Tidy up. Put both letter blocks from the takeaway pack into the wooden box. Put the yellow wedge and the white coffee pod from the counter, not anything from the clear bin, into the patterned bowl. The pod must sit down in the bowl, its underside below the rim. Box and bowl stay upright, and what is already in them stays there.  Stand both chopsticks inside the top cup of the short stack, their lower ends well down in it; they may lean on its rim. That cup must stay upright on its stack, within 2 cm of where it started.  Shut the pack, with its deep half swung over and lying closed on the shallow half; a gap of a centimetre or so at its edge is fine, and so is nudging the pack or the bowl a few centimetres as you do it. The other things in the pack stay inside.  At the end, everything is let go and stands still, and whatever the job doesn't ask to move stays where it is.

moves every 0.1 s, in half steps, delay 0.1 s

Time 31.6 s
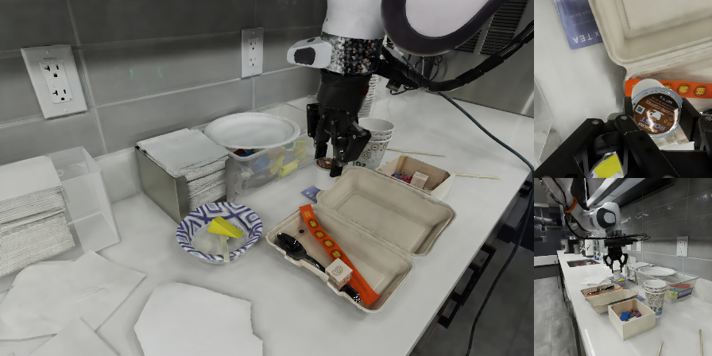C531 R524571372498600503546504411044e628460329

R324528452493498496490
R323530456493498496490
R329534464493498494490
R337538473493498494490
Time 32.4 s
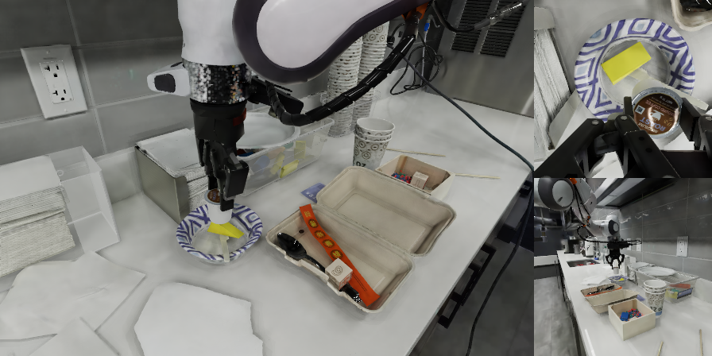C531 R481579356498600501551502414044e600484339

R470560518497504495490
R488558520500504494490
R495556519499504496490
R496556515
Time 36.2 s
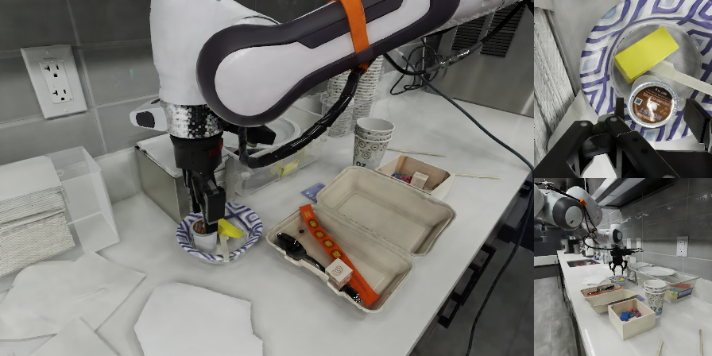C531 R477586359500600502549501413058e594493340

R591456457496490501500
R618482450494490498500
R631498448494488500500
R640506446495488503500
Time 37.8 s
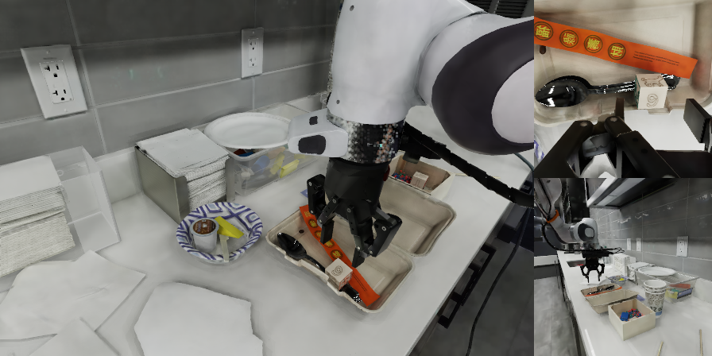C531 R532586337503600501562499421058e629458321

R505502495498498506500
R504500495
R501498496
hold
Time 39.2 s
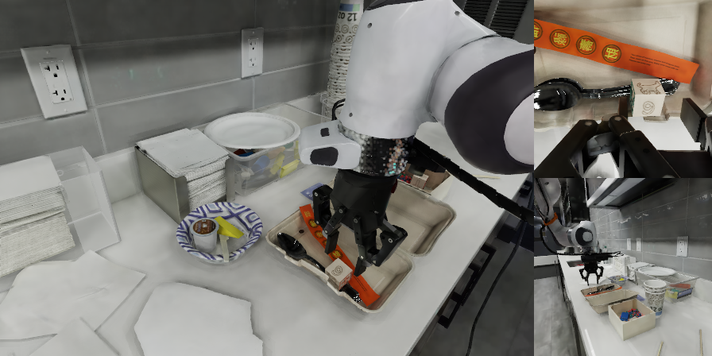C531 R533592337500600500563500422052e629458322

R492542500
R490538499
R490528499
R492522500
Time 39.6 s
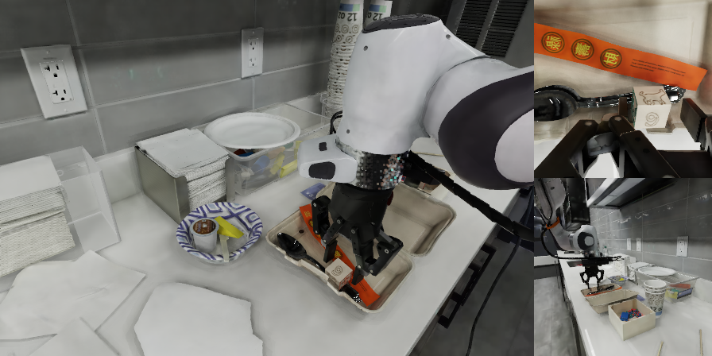C531 R533596337500600499563499422052e627459325

R492516500
R491514502
R491514502
R491514502
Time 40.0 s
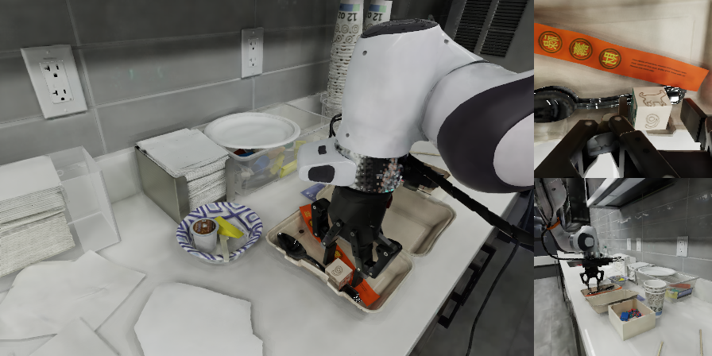C531 R533596337500600499563500422052e626460325

R492512500
R492508500
R491502502
R491498502
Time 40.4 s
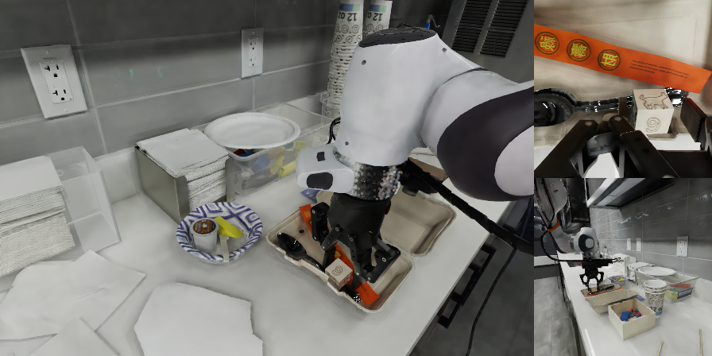C531 R533598337500600500562500422052e625460326

R495498503
hold
hold
hold
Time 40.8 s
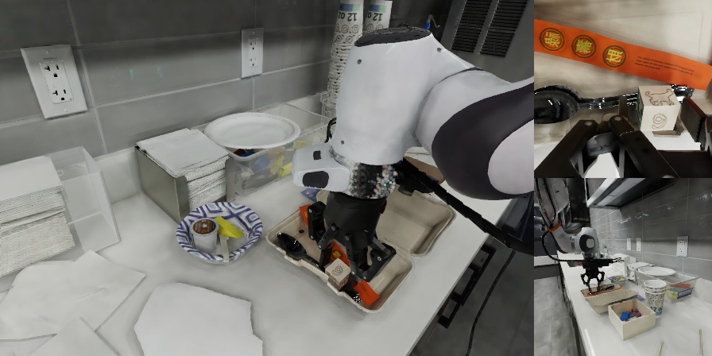C531 R532598337500600500562500422052e625461327

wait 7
R504498499501500498460
R504498499501500498460
R502498499500500500460
R502498501500500500461
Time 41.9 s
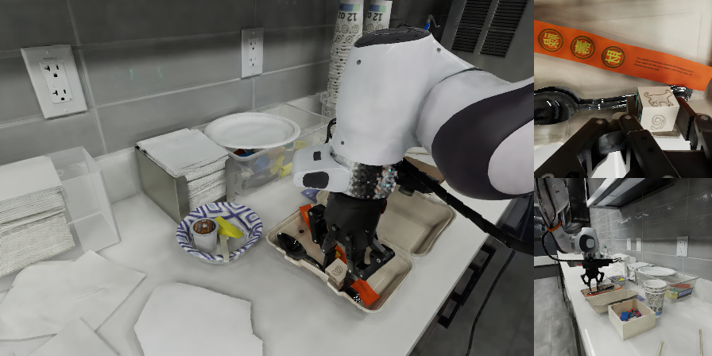C531 R532598337500600500562500422030e625461327

R500498500500500500470
R500498500500500500470
R500498500500500500470
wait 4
R507456506
R513416514
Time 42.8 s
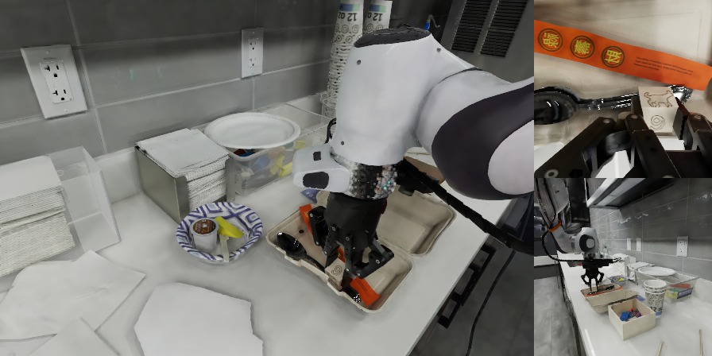C531 R532598337501600500562500422030e627460325

R542392549
R572384585
R603404614
R624430629
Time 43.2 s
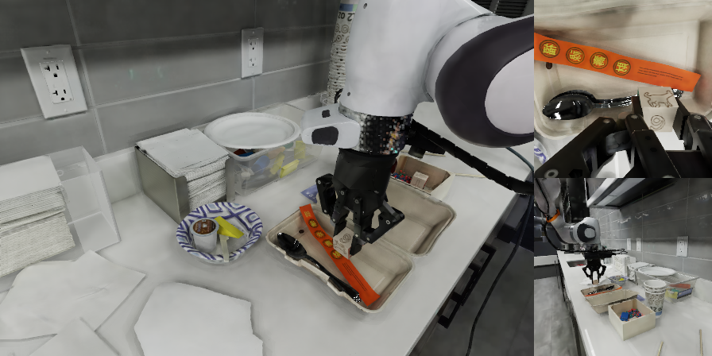C531 R538582347501600499562499421030e634456318

R633454633
R635468632
R631476631
R628480628
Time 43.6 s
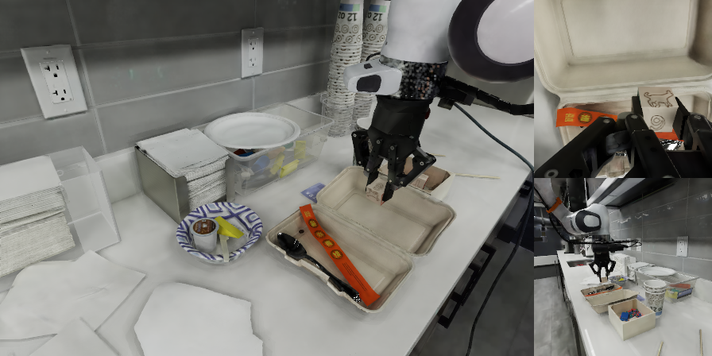C531 R556575369501600501562499421030e643453311

R624488627
R622494626
R610522625
R602546624
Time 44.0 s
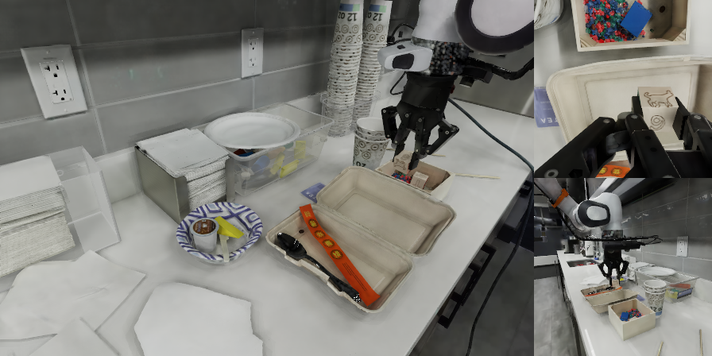C531 R575573389501600500561500421030e646453312

R571574603
R539596590
R510602561
R493596540
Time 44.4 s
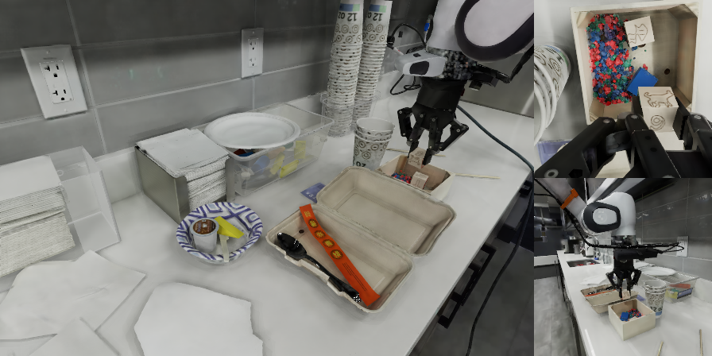C531 R586582401502600499561498421030e645454320

R489588526
R488580521
R492558521
R493540519
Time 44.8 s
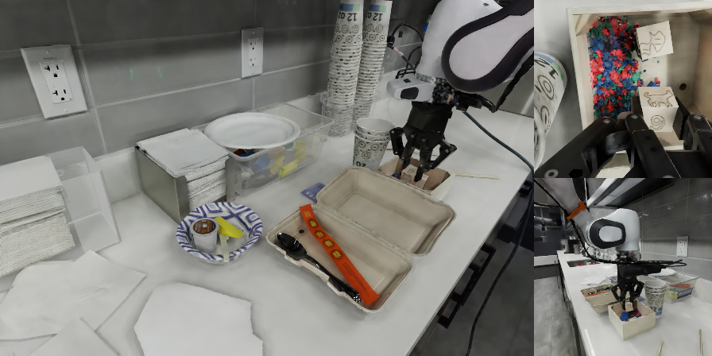C531 R585593402502600498563497422030e642456328

R495524519
R495514519
R495510519505502504490
R495512517
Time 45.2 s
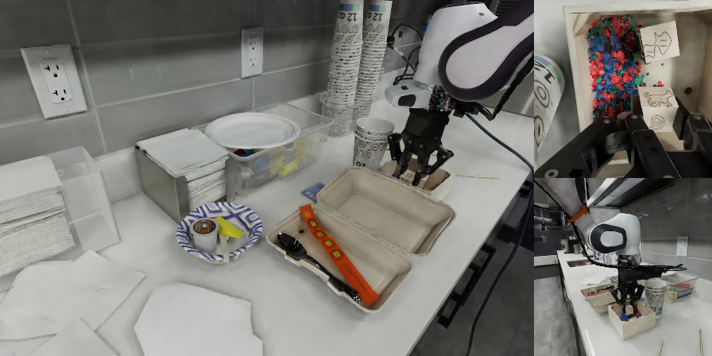C531 R585594403501600499563498422030e642457330

R496512513
R498512508
R499508504
hold
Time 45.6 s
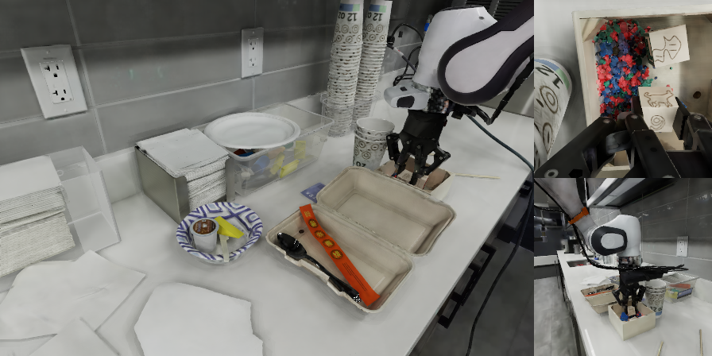C531 R584596404500600500562500422030e641457331

hold
R499496502
hold
hold
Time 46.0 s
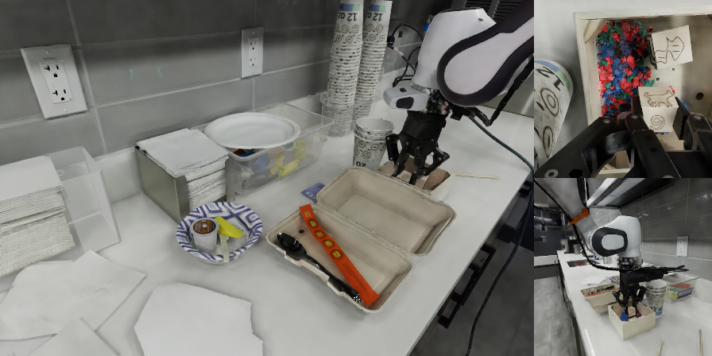C531 R584596405500600500562500422030e641457332

hold
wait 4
R505498495500500500516
R507498491500500500516
R509494490500500500516
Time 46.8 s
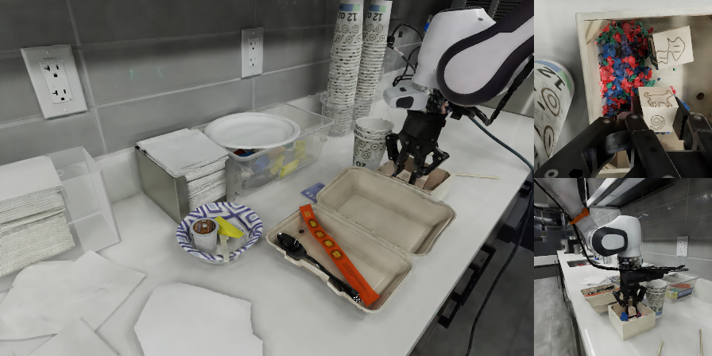C531 R584596405500600500562500422037e641457332

R510490488500500500509
R517452478497500503500
R526412468494500507500
R545388430481504524500
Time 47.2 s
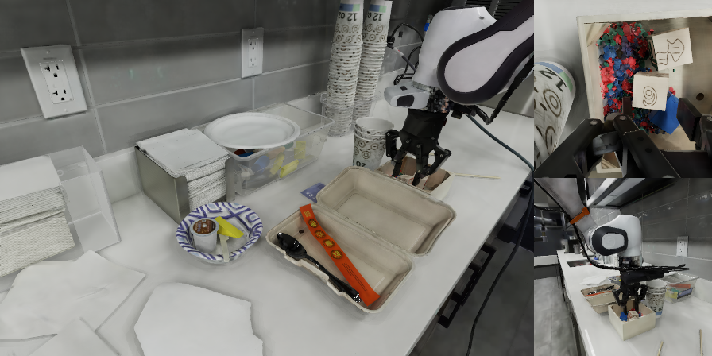C531 R585593405499600500561500421046e643456328

R561380395472508540500
R580416358464510552500
R591458334463510558500
R579510331464510561500
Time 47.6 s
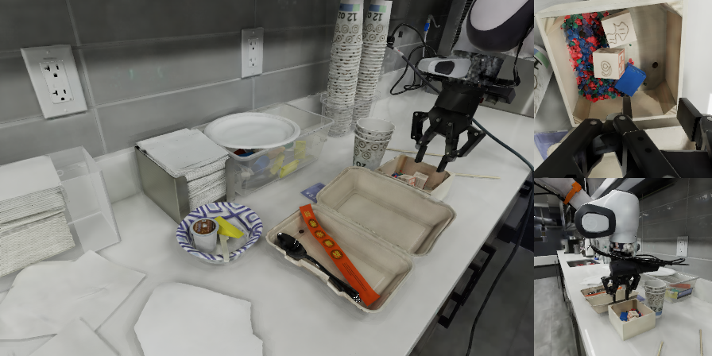C531 R594579391478596483556498417046e650452314

R561544336467510559500
R523554376477506545500
R493550413484502533500
R470538446492498521500
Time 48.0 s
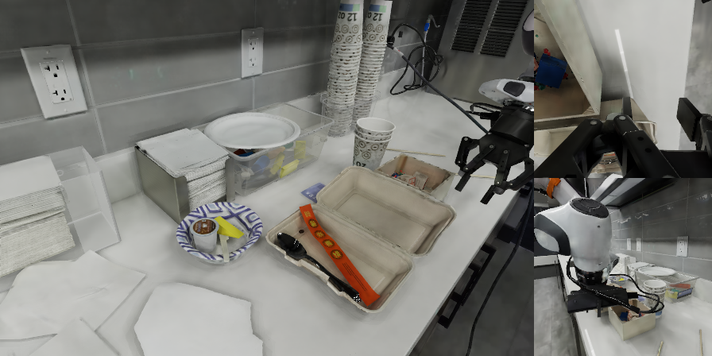C531 R603587373455585472551498414046e656452306

R460536466499498512500
R460540478500498508500
R464544481502498507500
R466548482
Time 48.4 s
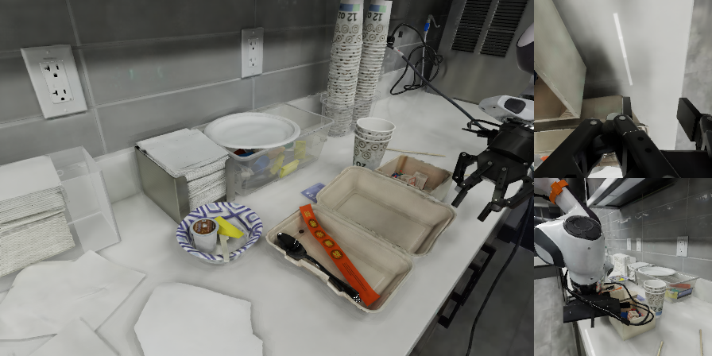C531 R598592369452582470551498414046e654452310

R466548482
R475530485
R482512491
R488490497
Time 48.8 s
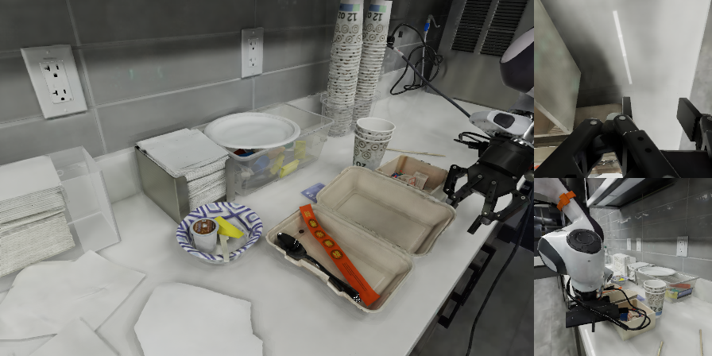C531 R595597366452582469552498415046e652452314

R489474501
R490460499506498502500
R488448497
R488436490504492499500
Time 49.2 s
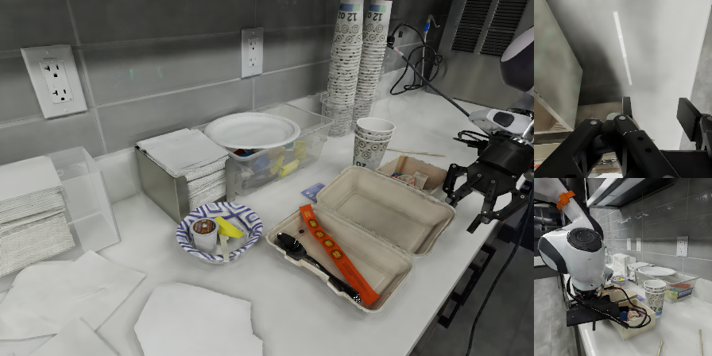C531 R595594368453583470552499415046e653452312

R486428484502486499500
R483426479502482499500
R481426478502482501500
R480432476502484501500
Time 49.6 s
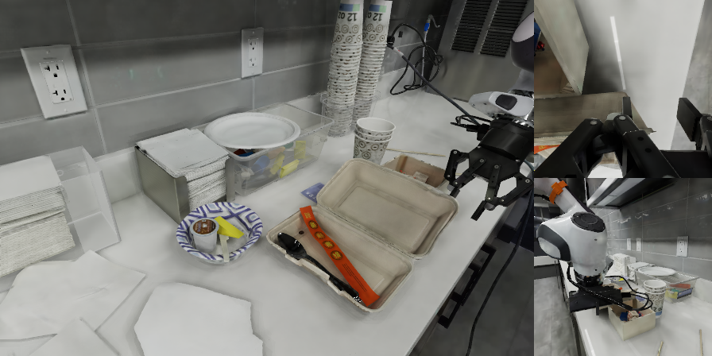C531 R593586367457585469558499419046e656452305

R480440476500486500500
R487458486499486502500
R493476496497486503500
R491494510497486503500
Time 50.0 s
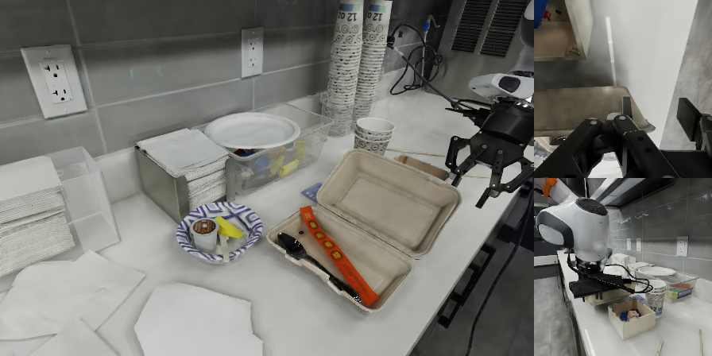C531 R592580366460586468563500423046e657452301

R488506521495484503500
R488508520495486505500
R490506512495488505500
R493504504495492505500
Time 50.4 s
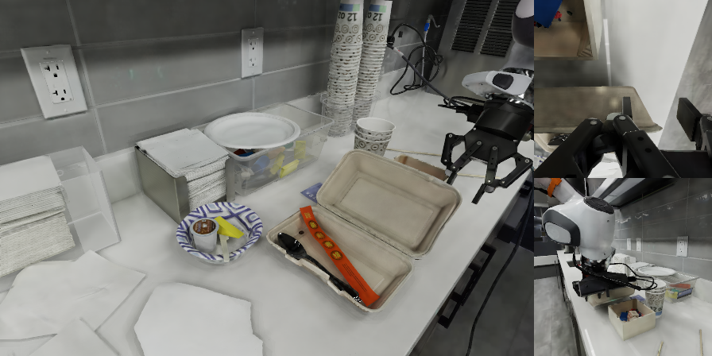C531 R591581369462586466566500425046e656452304

R494498498495492505500
R495496496496494505500
R495494495496494505500
R495494495496494505500
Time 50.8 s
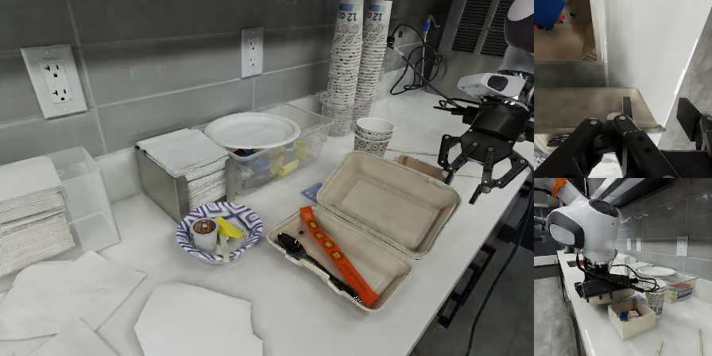C531 R591581369462585465567500426046e655452307

R495496496
R495498496
R494500498
R496502499
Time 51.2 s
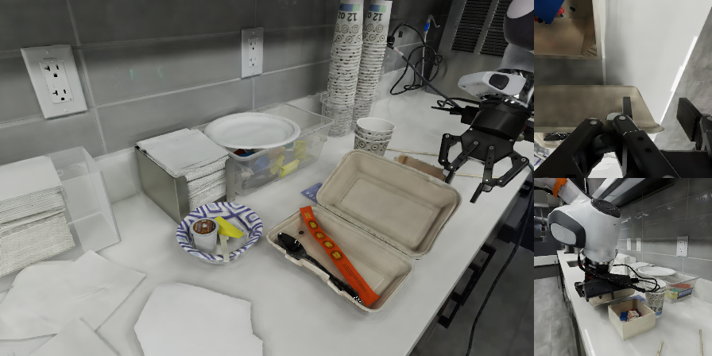C531 R591581369461584463569500428046e655452307

hold
hold
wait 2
R486502519
R475504539
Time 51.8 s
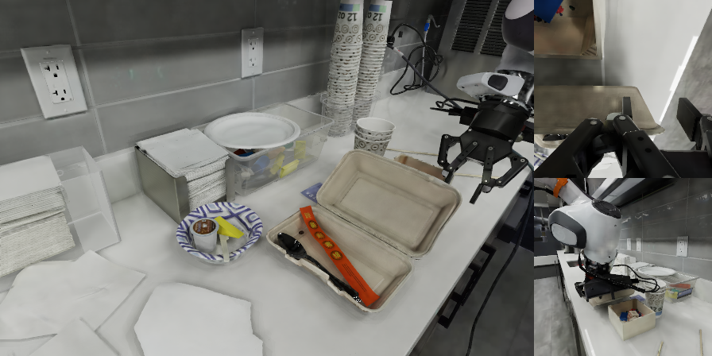C531 R590581369461584463569500428046e654452309

R454506560
R439508574
R432510578
R429510575
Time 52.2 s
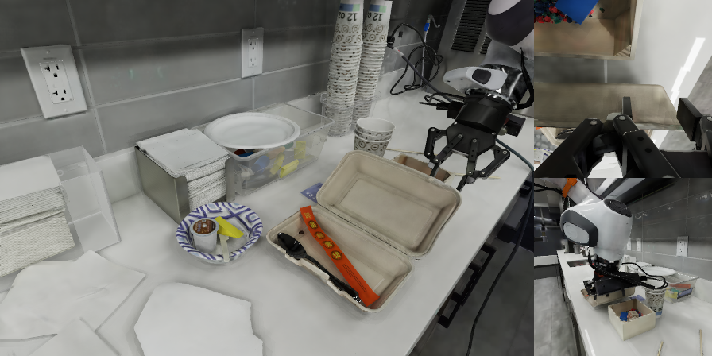C531 R584580378461584463570501429046e651452315

R436504557
R445496539499506498500
R456478515499506496500
R464462496501506496500
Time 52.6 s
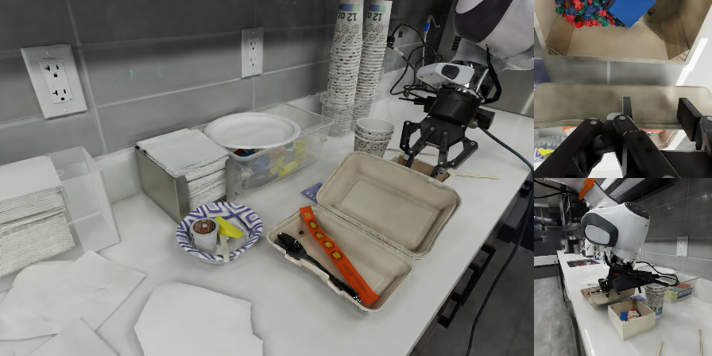C531 R577581385461584463570501428046e647454323

R463442477502504494500
R462426464504504493500
R458414451507502490500
R453410439510502488500
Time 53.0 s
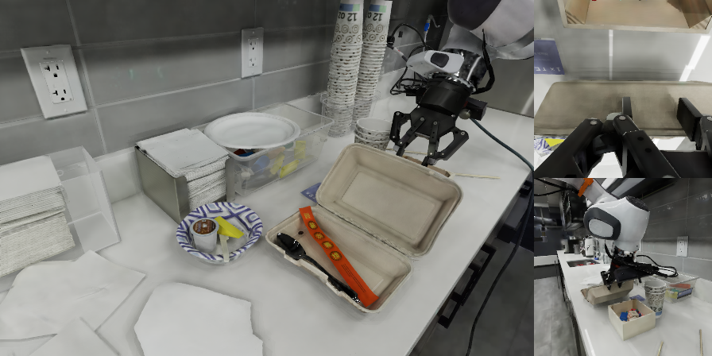C531 R569573382462585464569500428046e647453319

R445414428516502482500
R439422420519504478500
R433438414522504475500
R429452413524504474500
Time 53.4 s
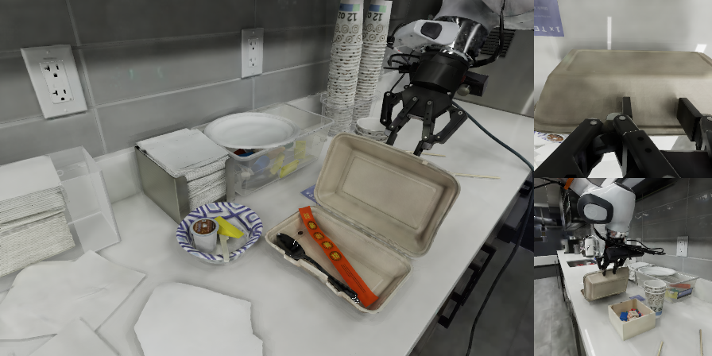C531 R559561371469590468570499429046e650452310

R425474419528506475500
R420490423530506475500
R418506429529506477500
R415518432529506479500
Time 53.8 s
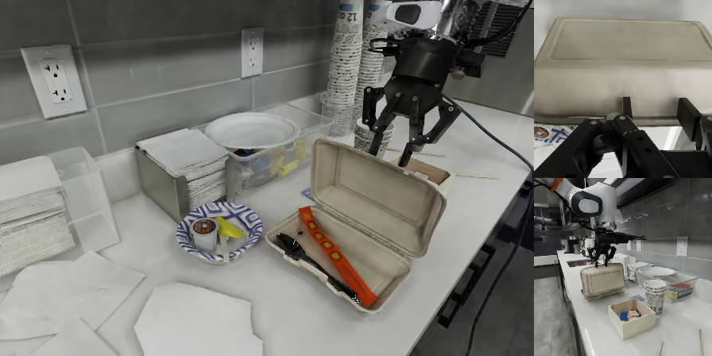C531 R547558356482596479571498429046e649452305

R412536438527506479500
R409550439526506480500
R409566445524506480500
R411578448524506482500
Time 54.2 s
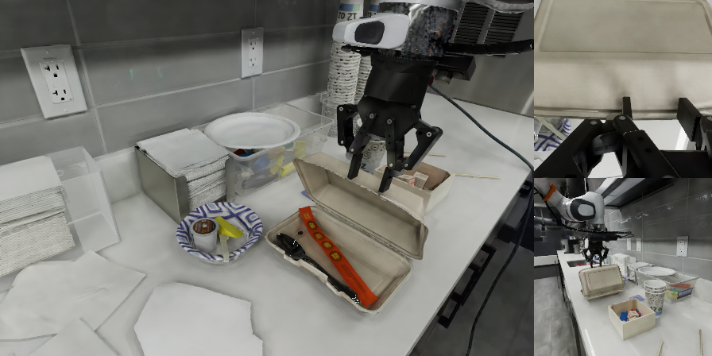C531 R537563345495600492570498429046e642453308

R419584456521506485500
R425586462518504486500
R436582469516504488500
R443578475515504490500
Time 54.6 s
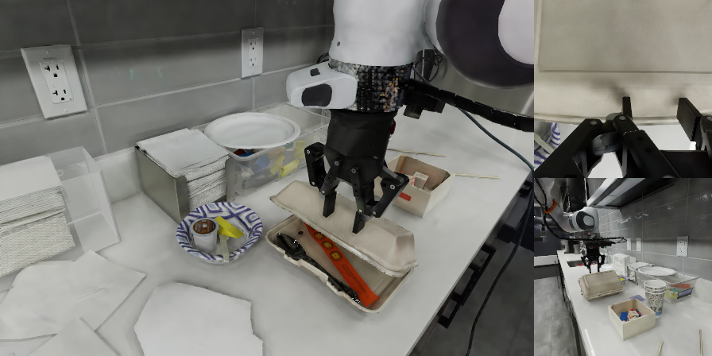C531 R529576338506600503570498429046e631457317

R454570481513504491500
R461562485512504493500
R469550491512504493500
R476542495512504493500
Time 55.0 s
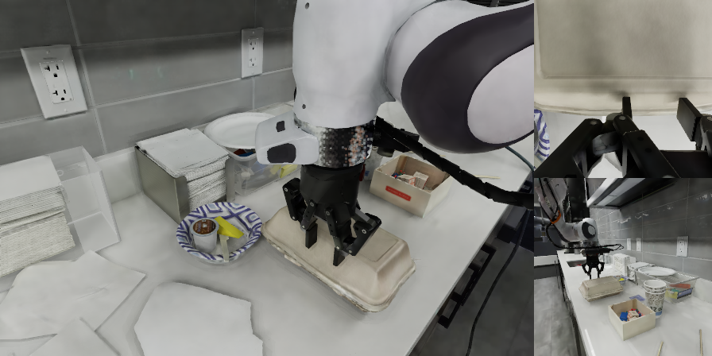C531 R524586335511599508570498429046e621462323

R482524497509504496500
R488510499507504498500
R491498502506504500500
R493492504506504502500
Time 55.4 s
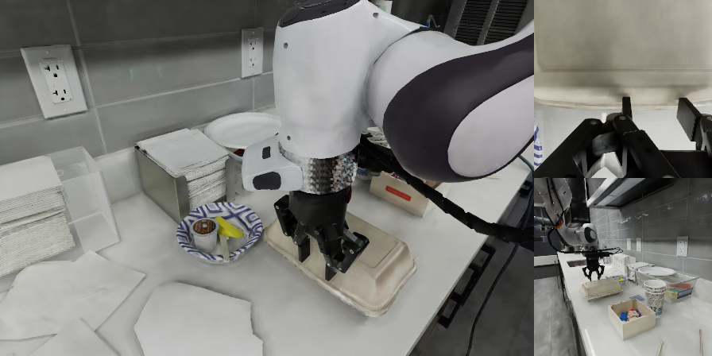C531 R523591335513599509570498428046e617464325

R493490502506504502500
R496492501506502502500
R496492499
R499494498
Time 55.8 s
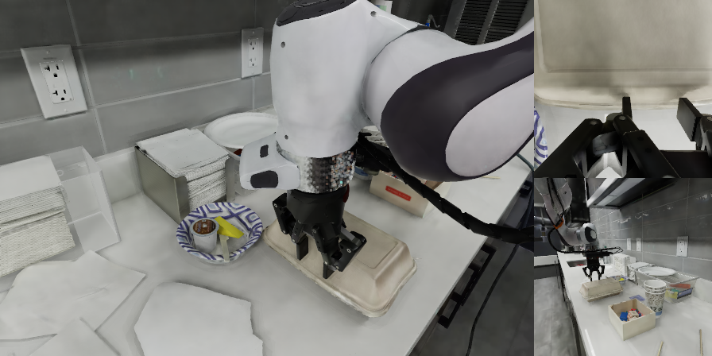C531 R522590335513599511569499427046e617464325

R501496498
hold
hold
hold
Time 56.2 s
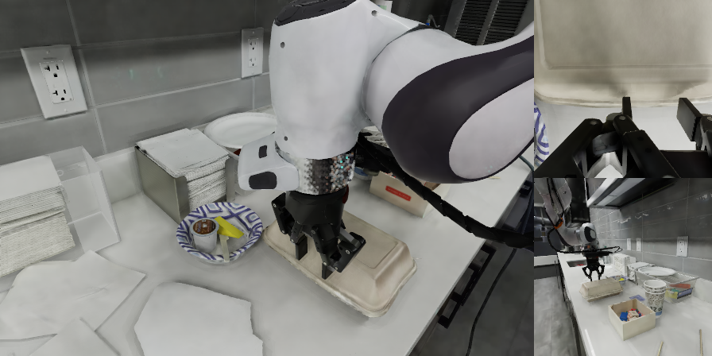C531 R522589335512599512569500427046e617464325

hold
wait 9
R497462495500502500482
R491420489500502500482
R526410524499512498485
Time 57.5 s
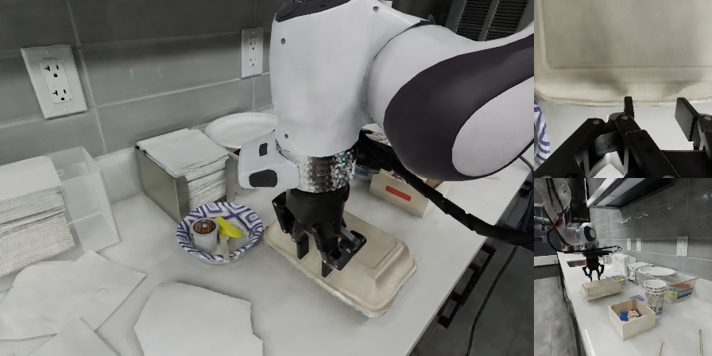C531 R522587335513598513569500427033e619463324

R563414557499520496500
R600442593498526493500
R623470610498530491500
R634490613498530491500
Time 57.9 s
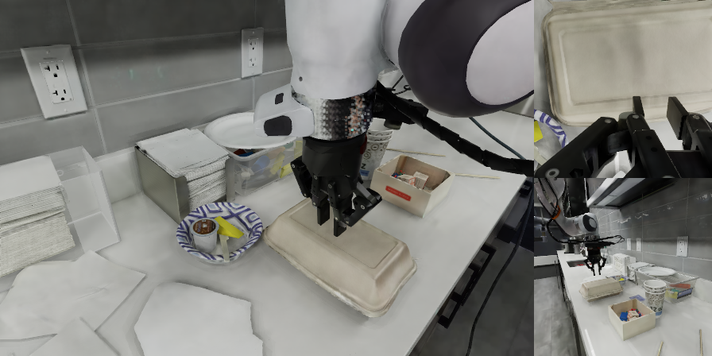C531 R532575347518597513559500419028e627459321

R635498609498530493500
R635500605498530493500
R633500602498530493500
R629500601497530495500
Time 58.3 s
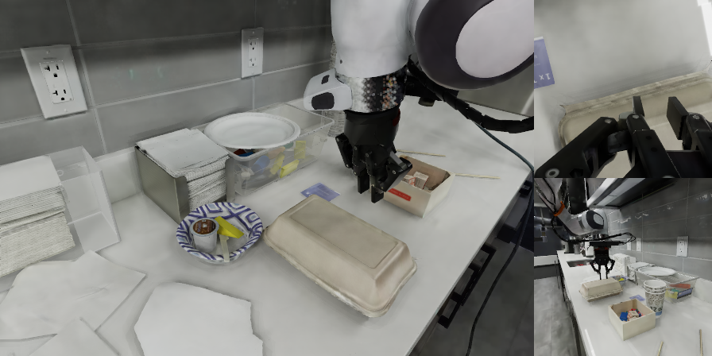C531 R553575366526596511544499410028e634456319

R627502601497530495500
R625504602497530495500
R624506604497530495500
R623508608500530494500
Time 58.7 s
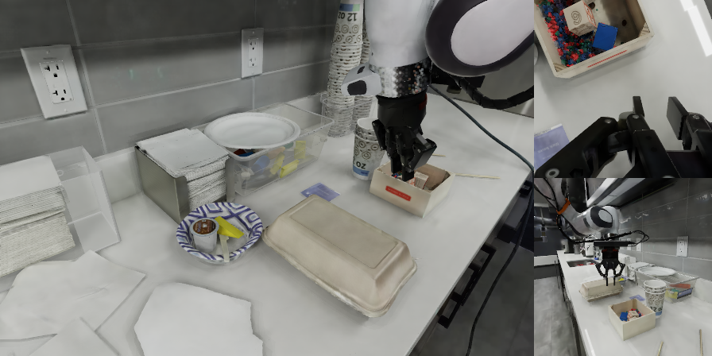C531 R573575383531595506527497404028e639455320

R622510612500528492500
R622514612500528492500
R620518613500528492500
R617526616500528492500
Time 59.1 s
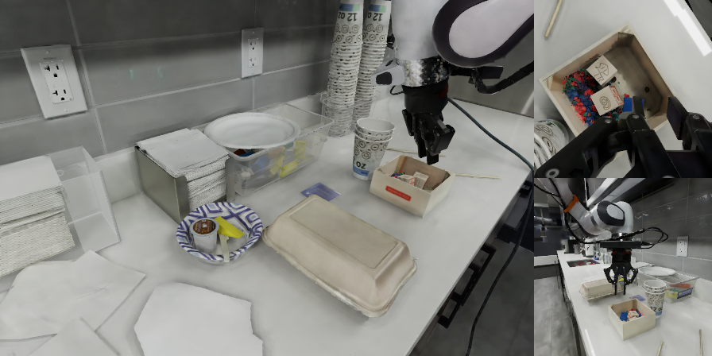C531 R593576400536593502510498401028e642455323

R614532620500528492500
R608538626500528492500
R603544629500530492500
R595568627500530492500
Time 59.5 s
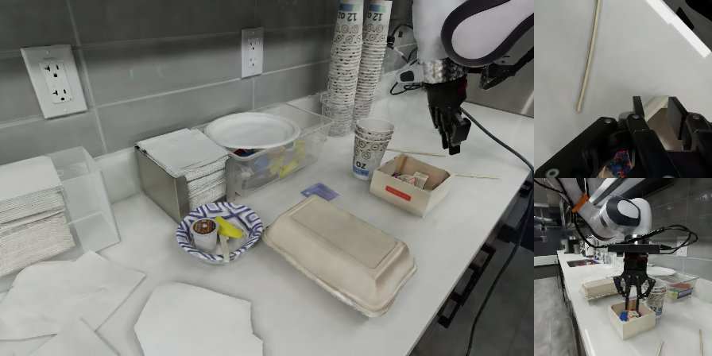C531 R614579416540591497495499400028e643457331

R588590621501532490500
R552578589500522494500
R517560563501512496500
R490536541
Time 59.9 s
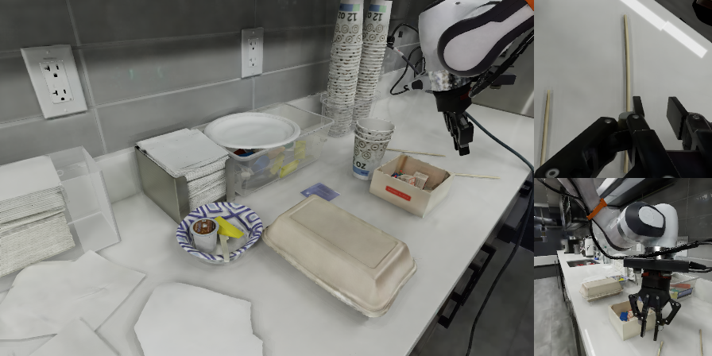C531 R627587427544589490481498402028e642461342

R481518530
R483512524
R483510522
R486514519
